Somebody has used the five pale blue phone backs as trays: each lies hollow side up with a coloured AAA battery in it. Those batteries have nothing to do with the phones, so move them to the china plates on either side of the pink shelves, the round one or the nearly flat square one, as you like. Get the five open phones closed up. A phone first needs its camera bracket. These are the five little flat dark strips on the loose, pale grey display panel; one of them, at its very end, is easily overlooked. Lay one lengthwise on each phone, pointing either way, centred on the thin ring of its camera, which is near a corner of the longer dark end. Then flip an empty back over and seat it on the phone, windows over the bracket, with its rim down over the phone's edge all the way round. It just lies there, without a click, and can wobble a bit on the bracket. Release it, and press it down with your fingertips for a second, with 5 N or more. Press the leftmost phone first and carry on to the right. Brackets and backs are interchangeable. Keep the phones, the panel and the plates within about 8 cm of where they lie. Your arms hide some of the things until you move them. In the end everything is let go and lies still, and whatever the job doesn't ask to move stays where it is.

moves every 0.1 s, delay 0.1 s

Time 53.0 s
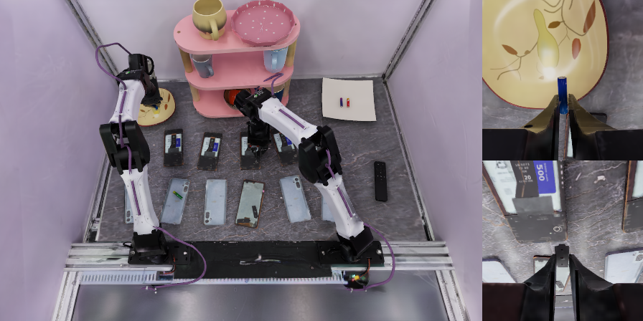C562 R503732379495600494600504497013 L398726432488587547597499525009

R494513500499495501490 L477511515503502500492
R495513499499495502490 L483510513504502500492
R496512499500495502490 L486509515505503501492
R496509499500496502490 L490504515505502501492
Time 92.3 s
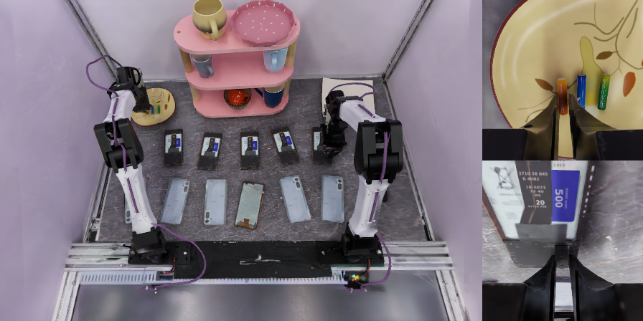C562 R569742382494600492600506494013 L386739436488584553596497526009

R503497500 L498500500
R503497500
R503496500
R503496500
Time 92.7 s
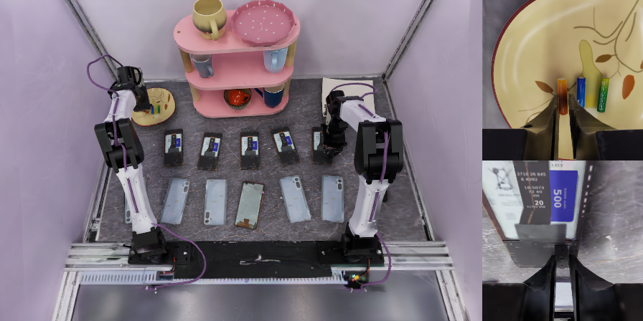C562 R569742382494599492600506494013 L385740436487584553596498527009

R504496500
R505495500
R505495500
R505495500
R505495500
R505495500
R505495500
R505495500
R505495500
R505495500
R505495500
R505495500
R505489500
R504484500
R504484500
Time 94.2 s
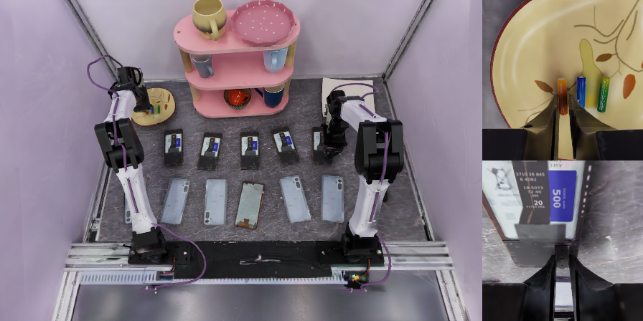C562 R569742381493599492600507493013 L385740436487584553596498527009

R503484502
R502488504
R502491505503500498490
R502493505503500499490
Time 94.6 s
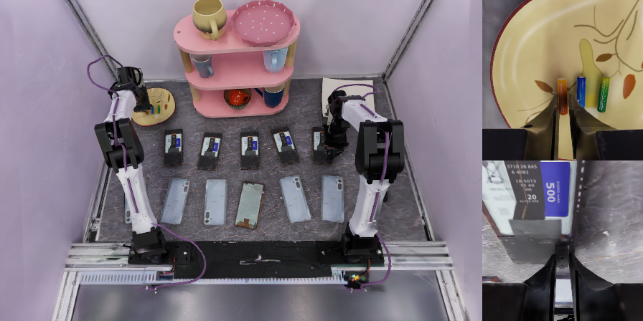C562 R570742380493599490600506492013 L385740436487584553596498527009

R502495504503500499490
R501496504
R501497504
R501496502
R501496502
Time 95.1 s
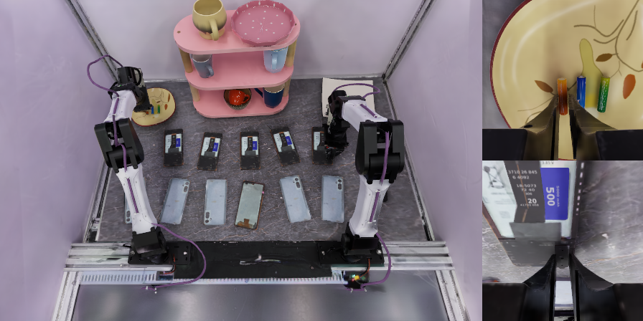C562 R570742381493599492599506492013 L385740436487584553596498527009

R501496501
R501496501
R501496501
R501496501
R501496501
R500496501
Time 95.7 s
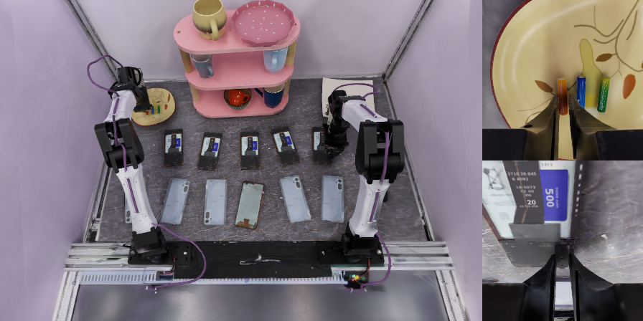C562 R570742381494599492600506492013 L385740436487584553596498527009

R500496501
R500496501
R500496501
R500496500
R500497500
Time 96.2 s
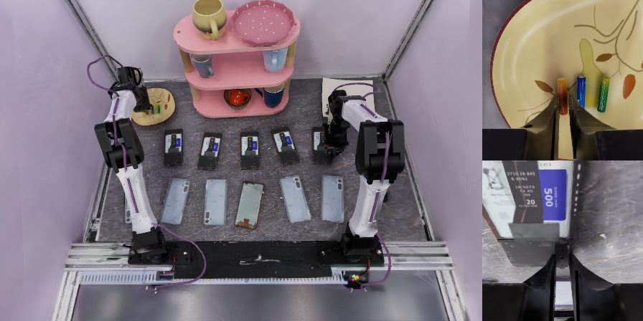C562 R570742382494600493600506492013 L385740436487584553596498527009

hold
hold
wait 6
L500500500500500500514
R499501499499501500490 L500500500500500500509
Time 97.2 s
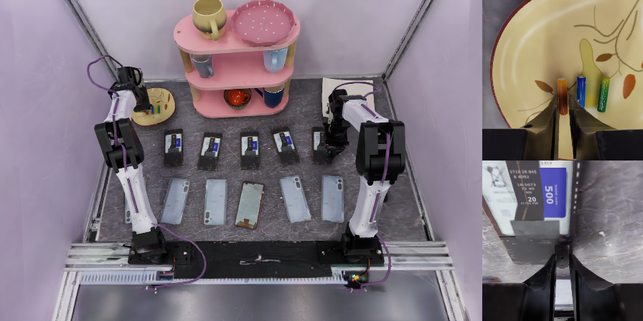C562 R570741382494600493600506492013 L385740436487584553596498527010

R499501500499501500514 L500486501500500499507
R499501500499501500510 L500473501501500497500
R499493500499501500509 L507462502506499490500
R499485500 L515456506511498484500
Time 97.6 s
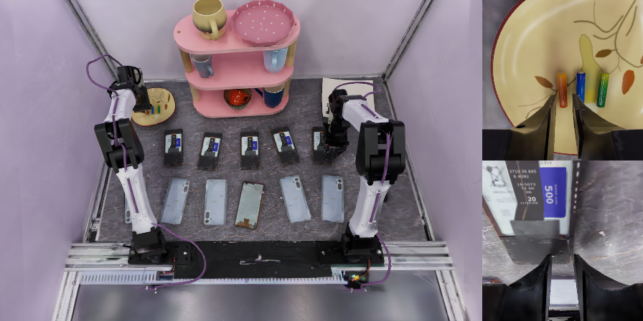C562 R570741381494600493600506492023 L386737436488585552596497526018

R499473502501499500500 L525459502514497479500
R499461505504497500500 L530456501517496476500
R488459504507495499500 L534454501520496475500
R477461499508493499500 L536452504523497474500
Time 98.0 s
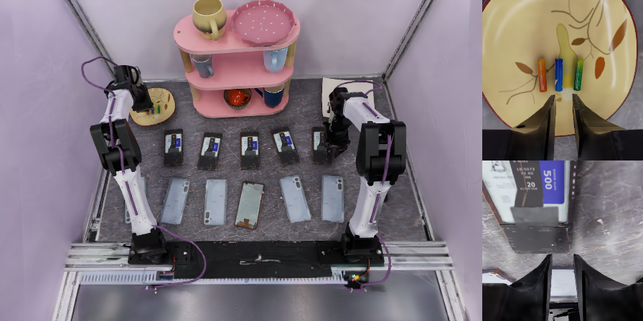C562 R570735381494600492600505492023 L395733431502583556593478530018

R467472494507493499500 L538452501523498473500
R460482490505492499500 L539453498523499473500
R472492490502496499500 L528458504519500480500
R476497488502498499500 L528458502519501480500
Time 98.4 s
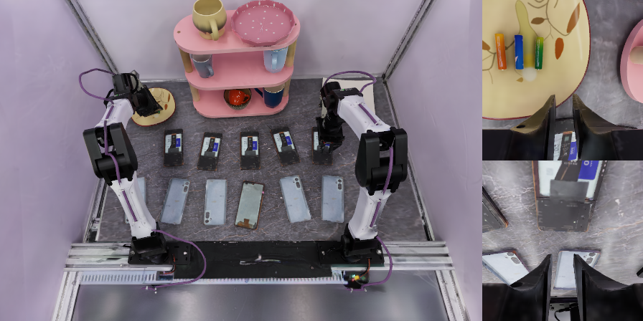C562 R560727378495600498600505502023 L406729426517574566584454530018

R476498488502499499500 L531459499519502480500
R478497490503499499500 L529466494516502482500
R472496492505497500500 L532462491515503481500
R472497492506497501500 L534458493517504480500
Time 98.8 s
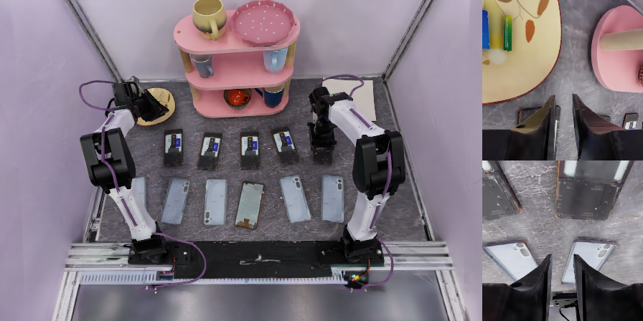C562 R554727374496600497600504504023 L414726422527565572575439527018

R476499493506498501500 L533461492515505482500
R475499492506498501500 L535462488515506481500
R473499492507498501500 L539461487515507480500
R475499493506499501500 L538464486513507482500
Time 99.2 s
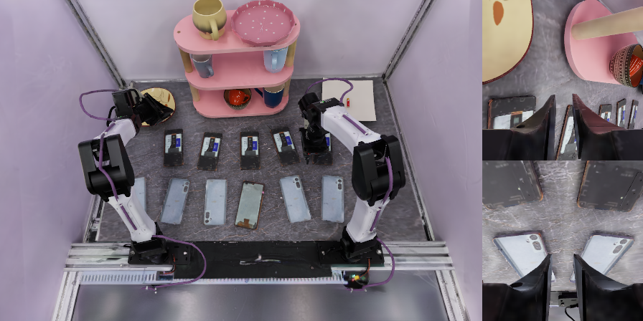C562 R547728369496600499600504507023 L422723417537554576563426522018

R474500491506498501500 L540463484513509481540
R474500491507498502500 L540460484513510480540
R477501491506498501500 L537464483512510482540
R476502488507498502540 L539464481510511481530
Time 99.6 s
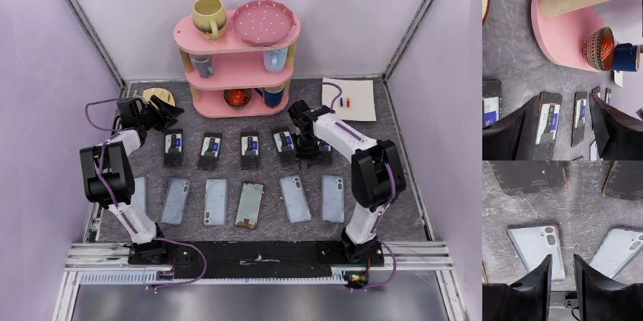C562 R540728363496600501599504511023 L433719410549543576550415516060

R475502489507498502540 L541462479510512481525
R478503489507498502540 L538464480509512482512
R478506489507497503524 L539464478509513482500
R480510488508497504519 L539463477508514481500
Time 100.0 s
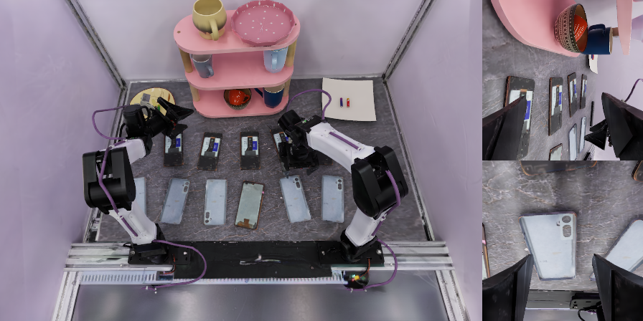C562 R535729357495600503599504514077 L444714404560533573537408511085

R483511490507497503508 L535466478507513483500
R487513495507497503500 L536466475506515483500
R491514503508497503500 L536465472506516483500
R495514505507498503500 L532468473505515485500
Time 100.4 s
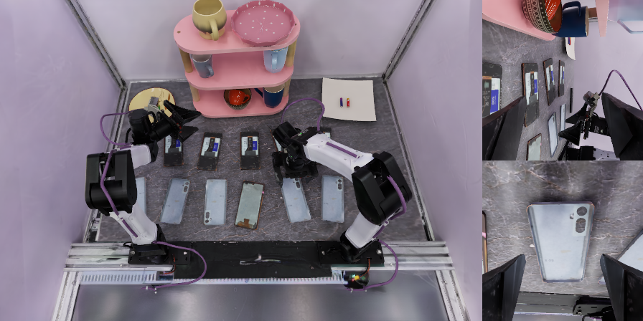C562 R533734352494600505598505518085 L454710398571522567522403508085

R495512506507498503500 L532469469504516485500
R493508508507498503500 L530469467504516486500
R493506508506498503500 L528471467503516487500
R494504507506498502500 L525473468503515488500
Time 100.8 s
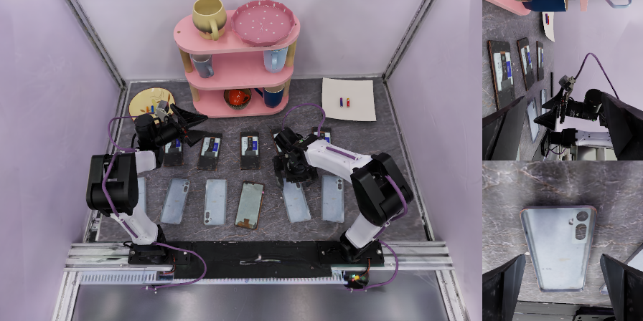C562 R533738351493600507598505518085 L464706389581513557510401508085

R494503506505498502500 L520475472503513490500
R494503506504498502500 L517478475503511492500
R494502506504498502500 L514480478504510494500
R494501506504497502500 L510483484505508496500
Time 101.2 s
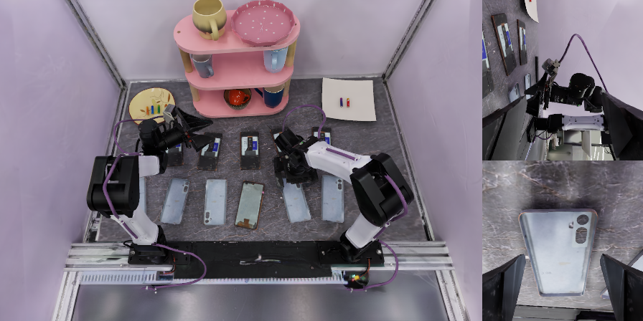C562 R533739352493599508598506518085 L469702383586507550502401510085

R495501505504498501500 L509486486505507497500
R495501504503498501500 L508488487504506497500
R495501504503498501500 L509489486504506498500
R495501504503498501500 L509489486504505498500
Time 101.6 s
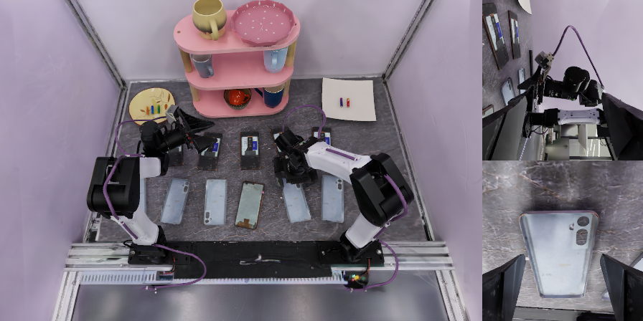C562 R533739352492599509598506518085 L471701380588505547500400510085

R495501504503498501500 L508489488504505498500
R496501503503498501500 L507489489504504498500
R497501503503498501500 L507491491504503499500
R497501503502498501500 L506491492504503499500
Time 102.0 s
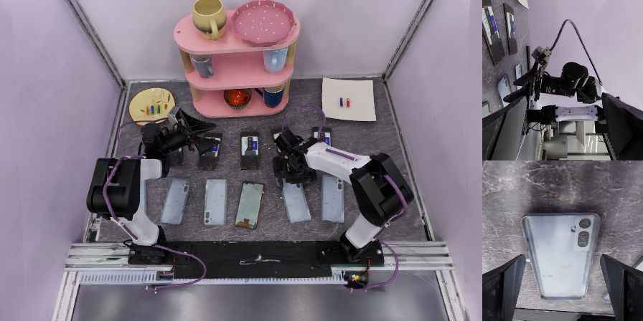C562 R533740352492599510598506518085 L472700378589504546499401510085

R497500503 L505491494505503499500
R497499503 L503491496505502499500
R498499502 L502492497504502499500
L502493497504502500500
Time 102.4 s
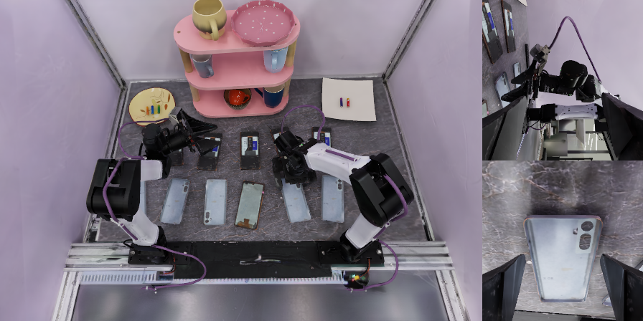C562 R532740352491599511598507520085 L473700377589504545499400509085

L502493497504502500500
L502494497504502500500
L502494497503502500500
L502496498
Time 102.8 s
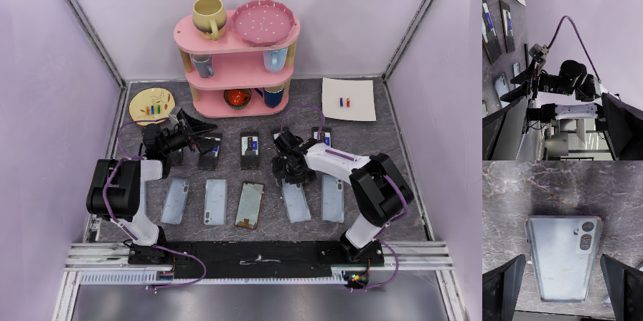C562 R532740352491599511598507520085 L473699377590503544499400508085

L501497499
hold
hold
hold
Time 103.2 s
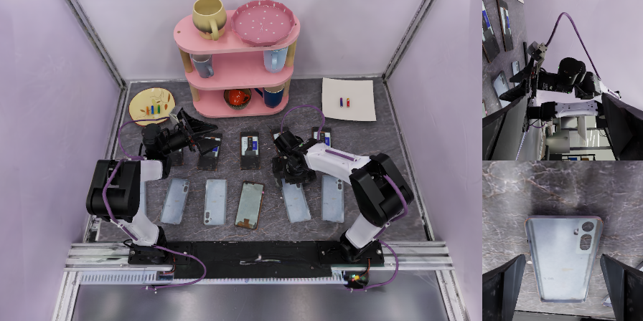C562 R532740352491599511598507520085 L473698376590502543499400507085

hold
R500501500
R501503499499501499500
R501505499
R502507498498501498500
R502509497497501497500
R502511496496501497500
R502512496496501497500
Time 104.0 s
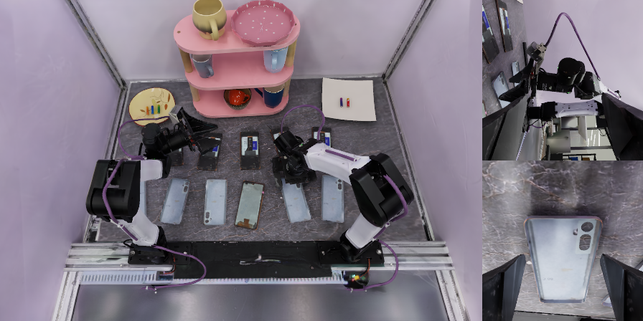C562 R532740352492599511598506520085 L474698377590502543499400506085

R502512496496500497500
R502509497496500498500
R501508497497501498500
R501507497497501498500
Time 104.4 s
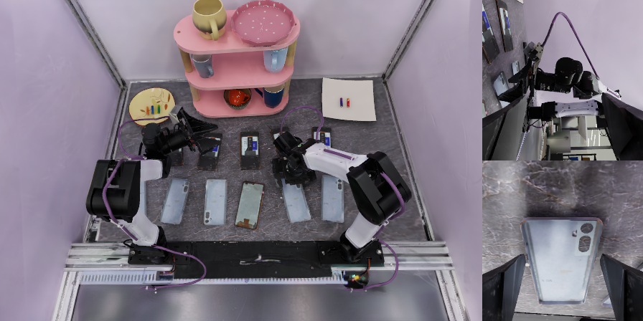C562 R533741352493599510598505520085 L474698377590502543499400506085

R501507497497501498500
R501507497497501498500
R501506498
R500503499
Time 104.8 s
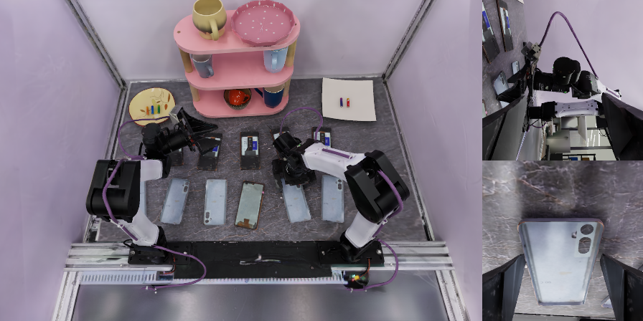C562 R533743351494600507598504520085 L474698377590502543499400507085

hold
hold
hold
hold
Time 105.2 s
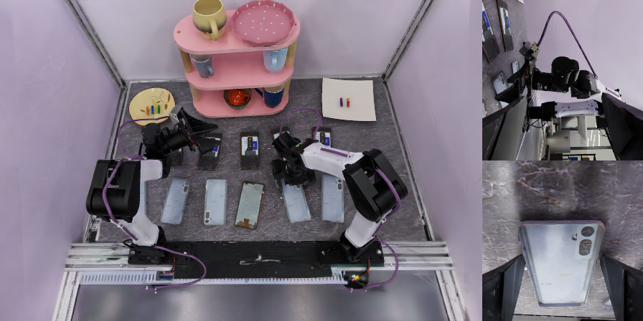C562 R533743352494600507598504519085 L474698377590502543499400507085

hold
hold
R501500499500499500482
R500500499500499500482 L501500500
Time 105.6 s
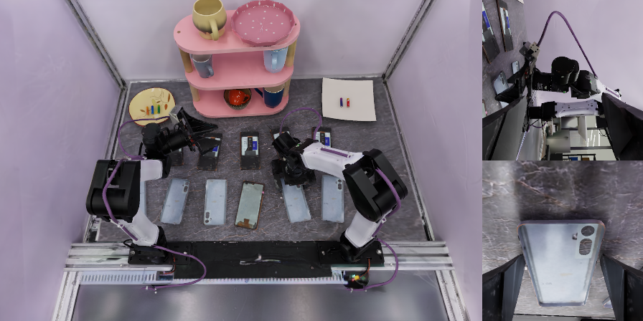C562 R533743351494600507598504519080 L474698377590502543499400507085

R500500499500499500487 L502500501500501500500
R500500499500499500488 L503500501
R500486500501498501488 L504500501501502500500
R500473501502496502490 L505502500
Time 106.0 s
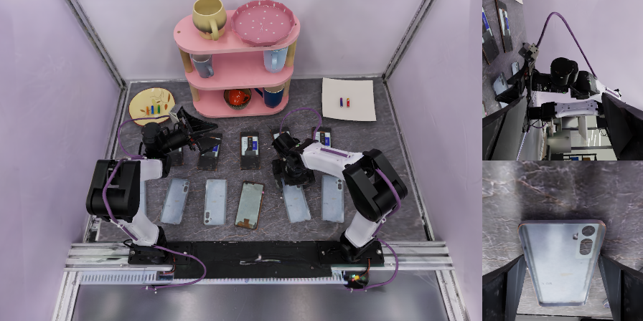C562 R533743351495600507598504519080 L474697377590502543499400505085

R497458503505490505490 L505503500499503500500
R494447505509485509490 L505504500499503500500
R494458504508487509490 L504505500499503500500
R490469504507484511490 L505508499498503500500
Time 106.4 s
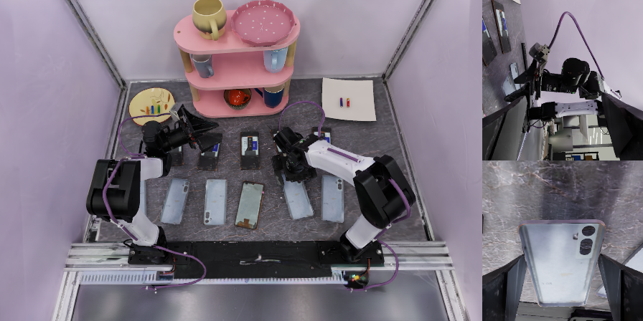C562 R532731353489598514596507528080 L474696378591501542499400503085

R486480505505481511490 L505509499497504500500
R480483508506478513490 L506509500497504500500
R475480514509476516490 L506509500497504500500
R471476520513476519490 L506509500497504500500
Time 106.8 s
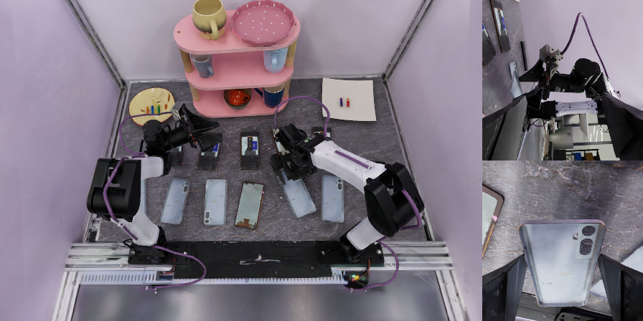C562 R529728353481597512589511544080 L475695378591501541499400503085

R469473523515476520490 L506509499497504500500
R469472525517476520490 L506509500497504500500
R469471525518476520490 L506509500497504500500
R470470525519476520490 L506510500497504500500
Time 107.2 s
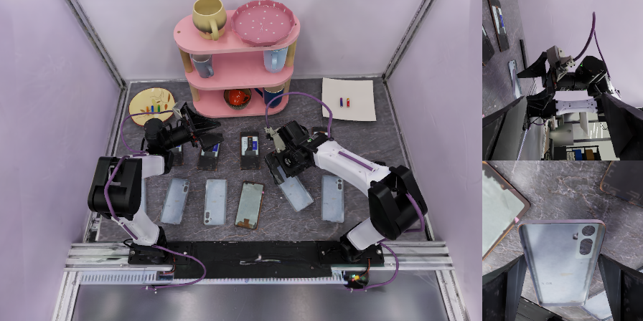C562 R523725356466593516576517562080 L476695378592500539499400503085

R470469525519476520490 L506510500497504500500
R471469524520476519490 L506510499497504500500
R471469523521476519490 L506509499497504500500
R471468522522476518490 L506509499497505500500
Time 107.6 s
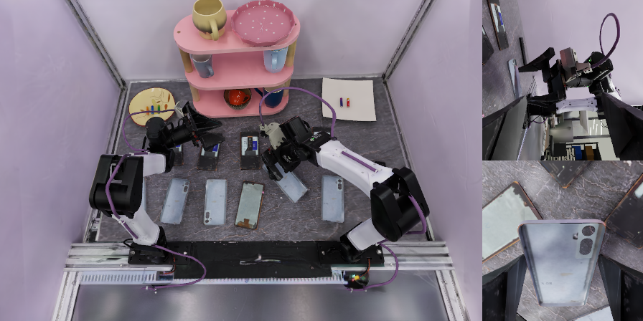C562 R517720361452586518560517578080 L477696378593500537499400503085

R472467522523476518490 L506509499497505500500
R474467520524476518490 L506510500497504500500
R475468519525476517490 L506510499496504500500
R476468518525477517490 L507510499496504500500
